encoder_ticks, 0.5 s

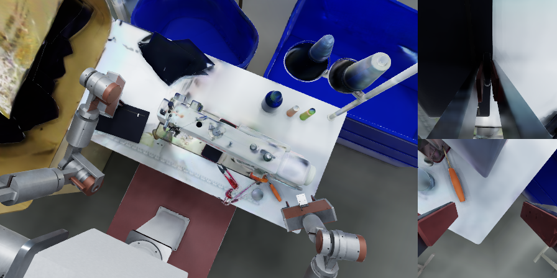R joints 117 -60 -92 -115 35 120 -24, 392 -421 100, 28 0 -96, 63 -76 19, 84. L joints -106 -101 101 -102 8 120 -106, 458 366 19, 0 0 -100, 99 12 0, 9. Camera 339 -88 1141, 12 6 -99, 42 -91 0
3377,1364,997,741,2447,3418,1770,84,841,896,3201,886,2143,3413,839,9

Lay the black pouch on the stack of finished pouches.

3377,1364,997,741,2447,3418,1770,84,696,921,3283,975,2037,3426,892,0
